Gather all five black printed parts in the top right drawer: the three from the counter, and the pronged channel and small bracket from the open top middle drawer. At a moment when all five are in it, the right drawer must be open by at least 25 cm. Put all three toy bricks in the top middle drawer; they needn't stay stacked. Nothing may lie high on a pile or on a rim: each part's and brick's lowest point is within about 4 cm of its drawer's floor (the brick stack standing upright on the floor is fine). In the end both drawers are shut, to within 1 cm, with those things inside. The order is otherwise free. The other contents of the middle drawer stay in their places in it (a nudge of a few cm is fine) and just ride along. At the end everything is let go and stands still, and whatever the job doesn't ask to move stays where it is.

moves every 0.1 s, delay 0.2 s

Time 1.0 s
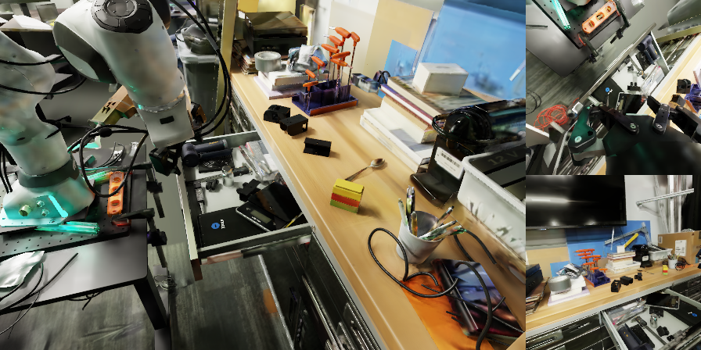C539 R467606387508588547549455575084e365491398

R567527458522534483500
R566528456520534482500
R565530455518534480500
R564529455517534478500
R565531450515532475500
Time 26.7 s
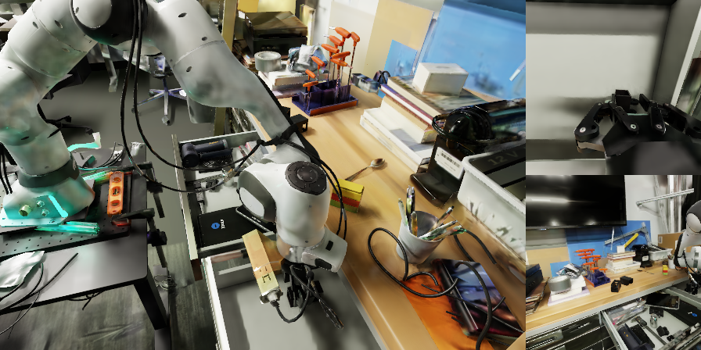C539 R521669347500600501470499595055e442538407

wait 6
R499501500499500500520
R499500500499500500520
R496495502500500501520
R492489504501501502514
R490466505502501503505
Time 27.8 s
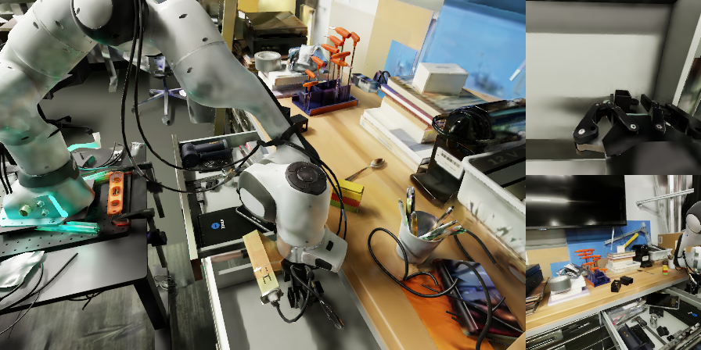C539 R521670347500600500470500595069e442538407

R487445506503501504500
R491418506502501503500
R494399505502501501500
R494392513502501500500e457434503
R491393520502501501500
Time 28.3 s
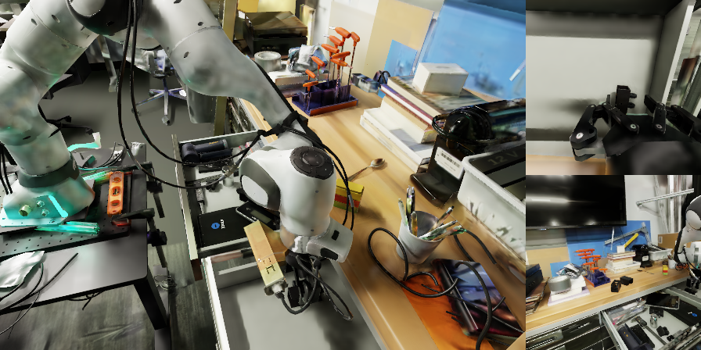C539 R524650346501600498468502595074e437530409

R486409542502499502500
R483425561502498503500
R481449579502496504500
R480466589502495504500
R479481591502494504500e461468514
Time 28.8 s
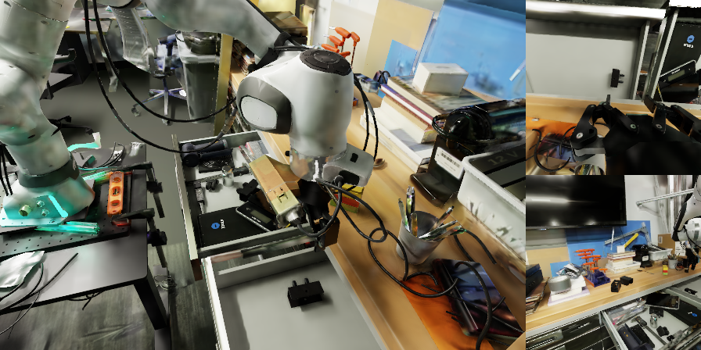C539 R527622359503600499463503593074e427515413

R479489589501494504500e466473511
R481493586501493503500
R484493584500493501500
R487493583500493501500
R488493582499493501500
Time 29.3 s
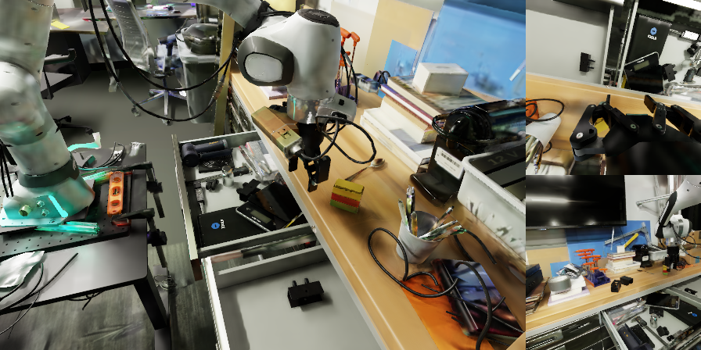C539 R525620399500600501450500587074e418509422

R489492581499493500500
R490493580499494500500
R491492579499494500500
R493492578498494500500
R496491573498494500500
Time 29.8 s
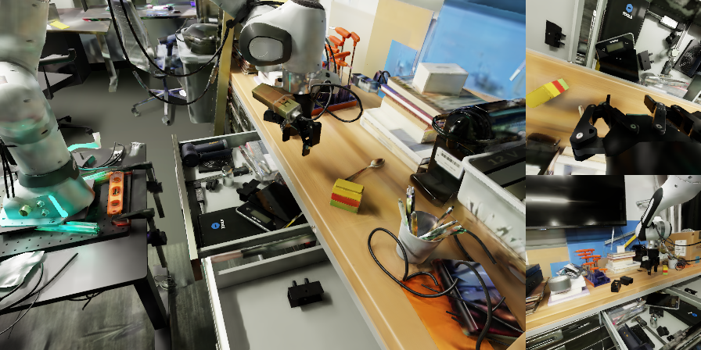C539 R524621430500600502441499580074e414508429

R499492567497494500500e501505511
R501495554497496501500e504507509
R502496542497497501500
R502496526497499501500
R502495514496500502500
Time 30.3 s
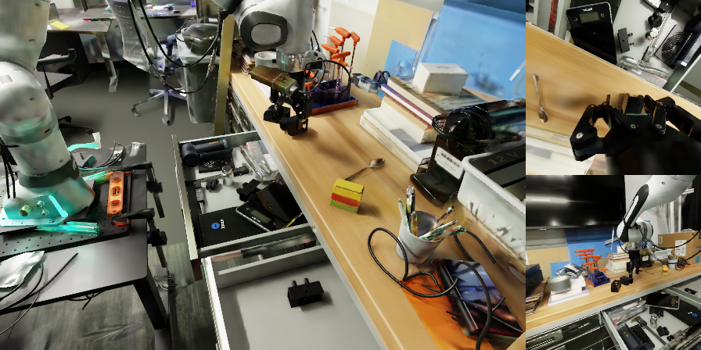C539 R523621460501600503432499573074e413509435

R500494503496501502500
R499494497496502502500
R497493493496502503500
R496493492496503503500
R496493492497503503500
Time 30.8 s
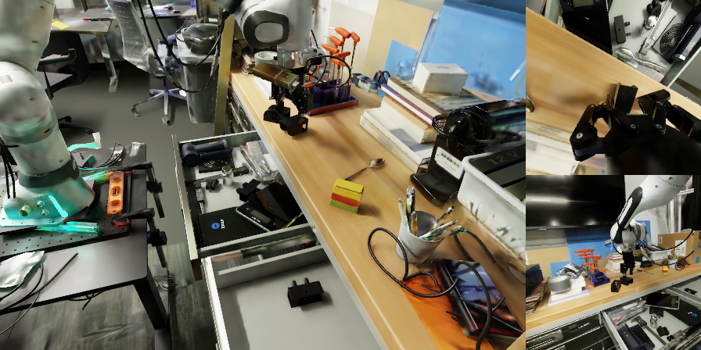C539 R525621466502600503430499572074e415511437

R496493492497503503500
R497494493497502502500
R497495495
R497497498
R497498500
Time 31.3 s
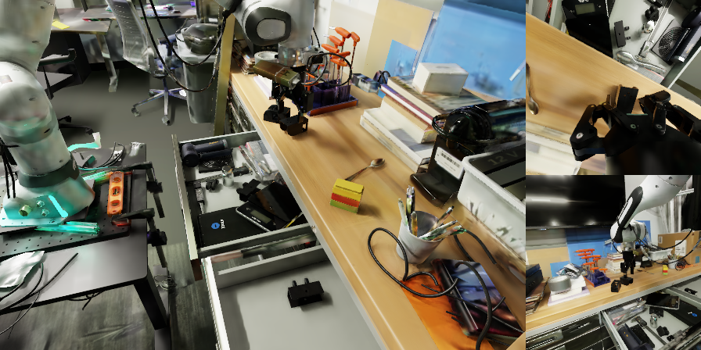C539 R524620464500600499432500573074e415511437

R498498501
R498498501
R498498501
R498498500
hold
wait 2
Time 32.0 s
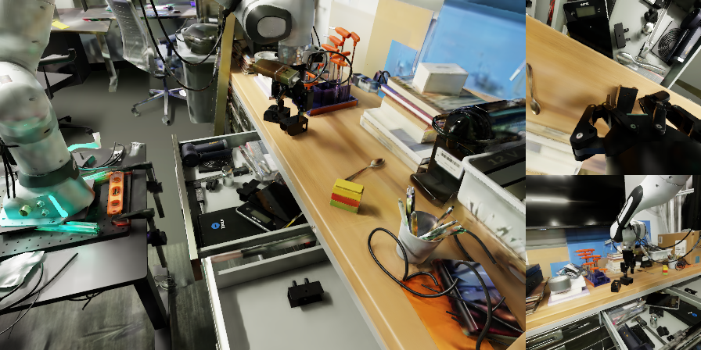C539 R524619464500600499432500573074e415511437

R498501500
R498502500
R499501500
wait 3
R500502501501505500500
R501505503501509500500
R501509505501513499500
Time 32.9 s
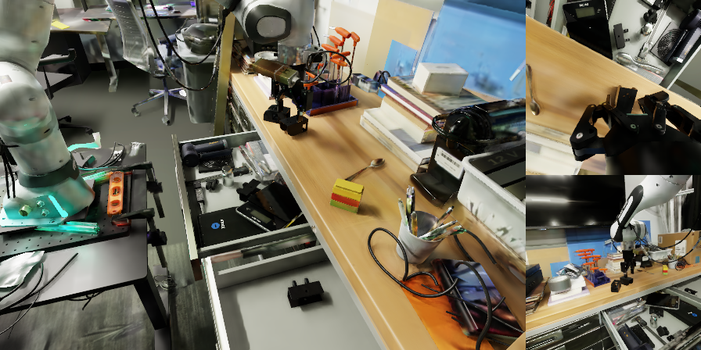C539 R524619464499600499433500574074e415511437

R502513507501514499500
R503519507501511499500
R505525507501507498500
R507527507501504498500
R508527507501502498500
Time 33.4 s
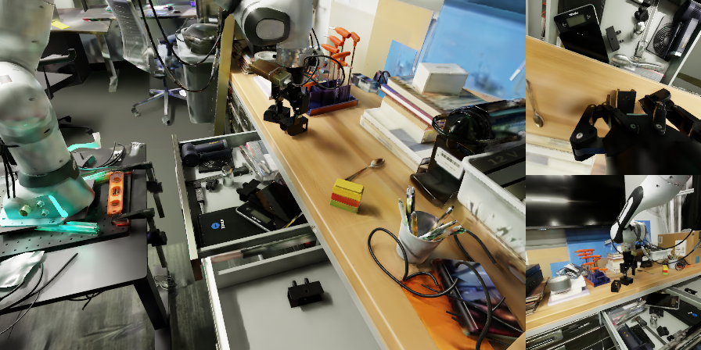C539 R522622464498600499443499582074e415512437

R509523507501502498460
R510520506501501497460
R510514506502501497460
R509510505502501497460
R508507505502501498460
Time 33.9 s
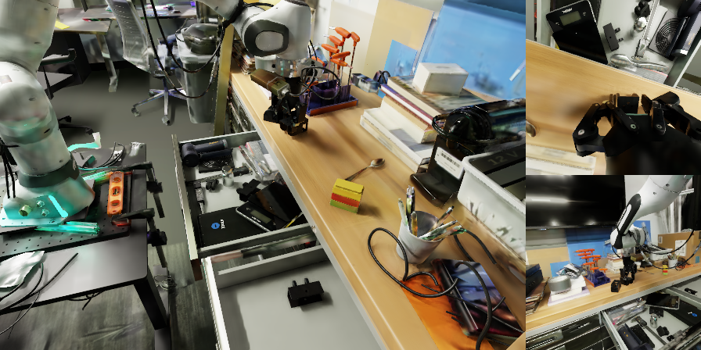C539 R522629464498600499444500583055e416513439

R507506505502501498460
R507505505502501498460
R506504504502501498460
R506492504
R506480504
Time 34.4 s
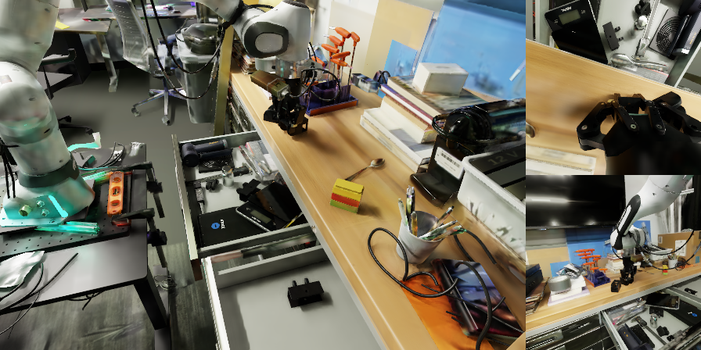C539 R522629464498600499444500583045e416513438

R505464500
R503452495
R497458475500503499490
R492468457499504500490
R485484436499505500490
R479495422500505501490
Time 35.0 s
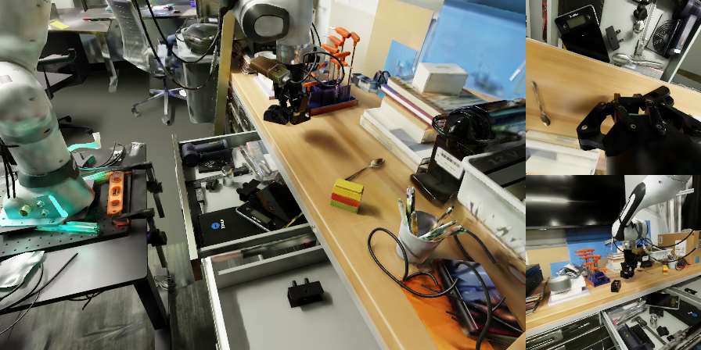C539 R523615459500600501446500584045e412508434

R476500414500505500490
R477500412501504499490
R479499413501503498490
R480498415502503497490
R481498415502503496490e482486465
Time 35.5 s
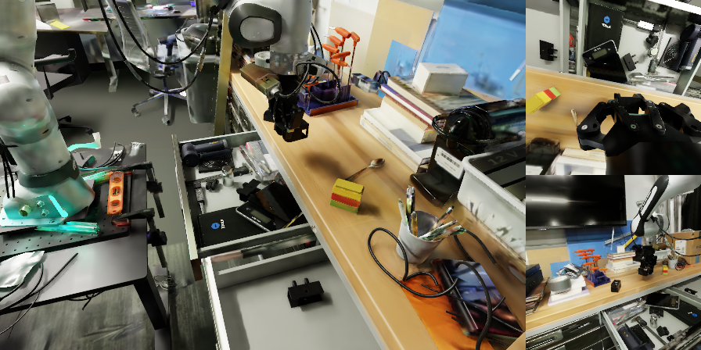C539 R514615423497600499455500589045e406501422

R482497415501503496490
R483497414501503496490
R484496415501503496490
R486497415501503496490
R487497413500503496490
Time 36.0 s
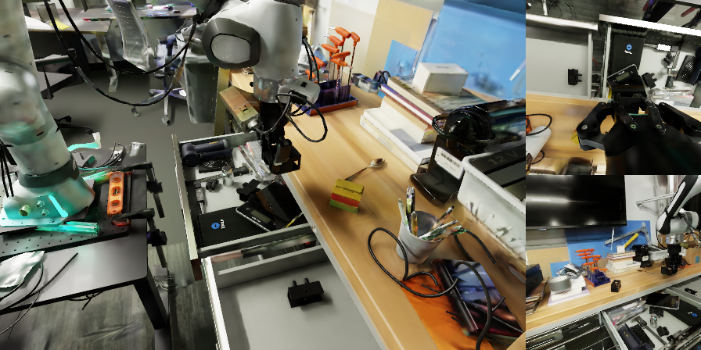C539 R506615392497600500461499592045e402497412

R488501413500503496490
R489504413500504496490
R492519418500504496490
R495533422500503497490
R501556436498502497490
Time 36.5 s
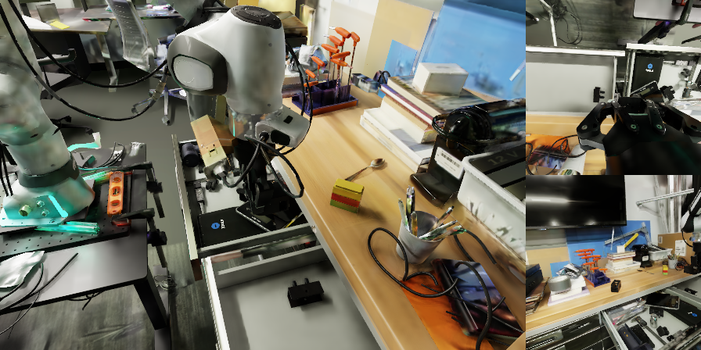C539 R496616359498600501468498595045e403498405

R507572447497501497490
R514583462496500497490e562542493
R518589473495499497490e562547491
R519584480496498497490
R519577483497498497490
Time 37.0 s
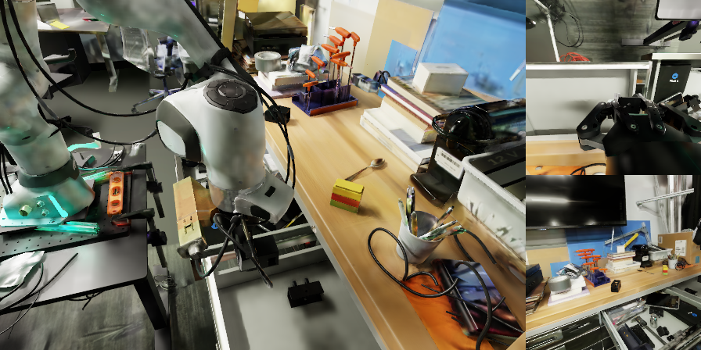C539 R493639344499600502472498596045e415506402

R519562484497498497490
R518550484497499497490
R514539486498499498490
R509531489500499499490
R509521489
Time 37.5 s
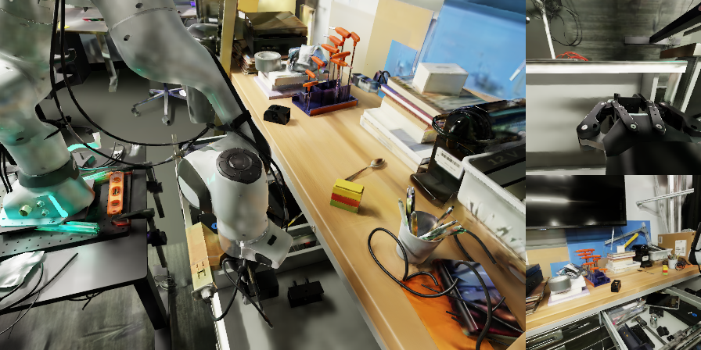C539 R494663343498600501471499596045e428518399

R510512488499499497490
R511507488499499497490
R511504488498499497490
R511504489498499497490
R511504489498499497490
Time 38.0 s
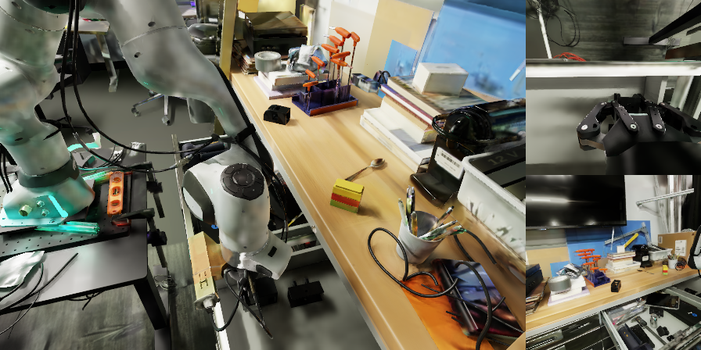C539 R494667343497600502471498596045e432522398

R508504489498499497490
R505504491
R502503494
R500502497
R499502499
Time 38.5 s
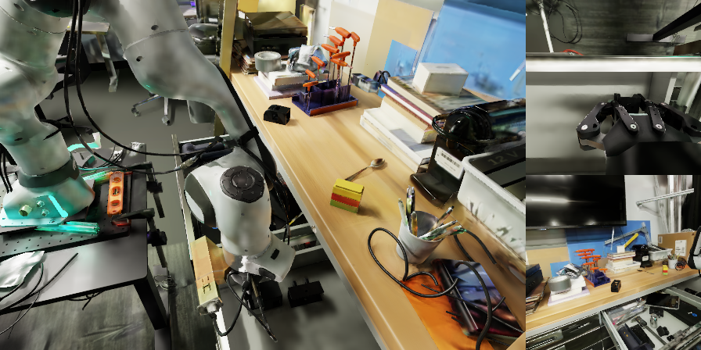C539 R496667341500600500471500596045e432522398

R499502500
R499502500
R499502500
R499502500
R499502500
R499502500
R499502500
R499502500
R499502500
R499501500500500501520
R499501500500500501520
R496495502501500502520
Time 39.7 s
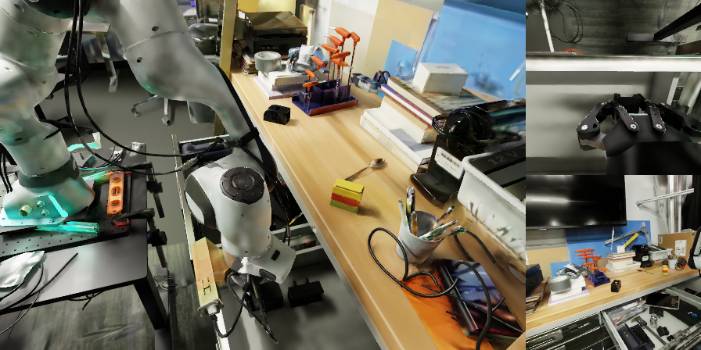C539 R496667341501600500470500596045e433523398

R493487505502500502514
R493462507503500502506
R491440511504500503500
R496413510503500501500
R500393508502501499500
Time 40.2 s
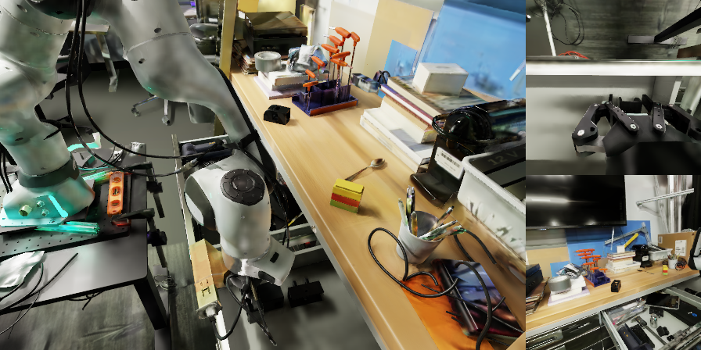C539 R495665339498600499469500595066e431521399

R499388519502503498500
R495391531503505499500
R492411556504508500500
R491429575504511501500
R491453590504513502500
